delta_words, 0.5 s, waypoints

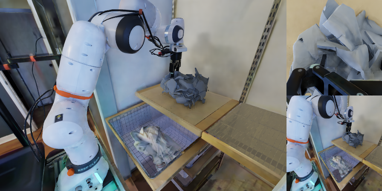R 211 277 834, 0 100 2, 58 -1 82, 88. Camera 428, -3 45 89, 100 7 0

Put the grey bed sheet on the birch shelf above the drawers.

R left 11 up 70 near 11 tipaway 0 open 1
